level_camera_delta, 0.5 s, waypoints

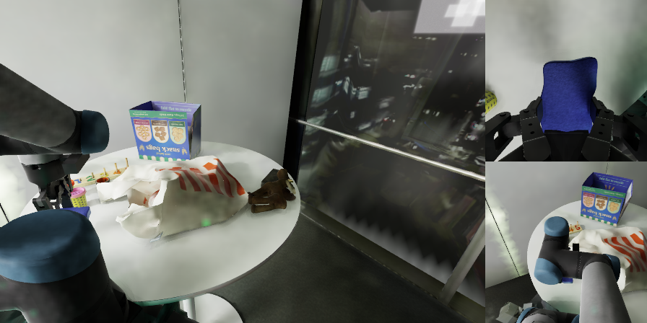R -439 394 486, 0 100 0, 26 0 -97, 54. Camera 474, 1 43 90, 100 -3 0

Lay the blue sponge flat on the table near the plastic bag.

R502555492500500500466
